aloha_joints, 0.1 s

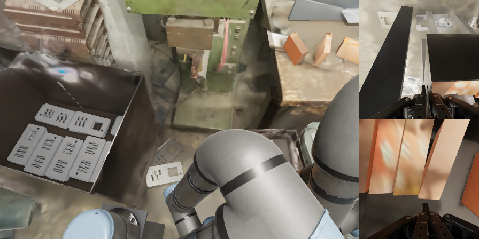R joints -54 -130 -163 25 92 -76, 258 -267 -124, 1 4 -100, 93 37 2, 0. L joints -144 -146 -144 57 73 -160, 94 -191 -98, 11 -64 -76, 99 17 0, 6. Camera 60 57 762, 45 14 -88, 18 -98 -7
[-2.517, -2.542, -2.511, 0.994, 1.277, -2.793, 0.06, -0.941, -2.277, -2.842, 0.432, 1.601, -1.327, 0.00]

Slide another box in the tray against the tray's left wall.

[-2.517, -2.542, -2.511, 0.994, 1.277, -2.793, 0.00, -0.932, -2.270, -2.843, 0.426, 1.604, -1.318, 0.00]
